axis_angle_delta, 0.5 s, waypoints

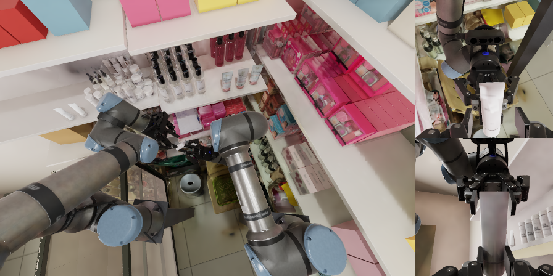R 337 195 -67, -1 84 55, 100 2 -2, 26. L 340 207 2, -5 -55 -83, -100 2 5, 51. Camera 76 2 650, 41 9 -91, 9 -99 -6

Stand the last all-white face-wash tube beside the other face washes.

right position: 0.0 0.0 0.3; rotation: 0.51 -0.85 0.11 0.7; gripper: 0.0
left position: -0.2 -2.0 -2.8
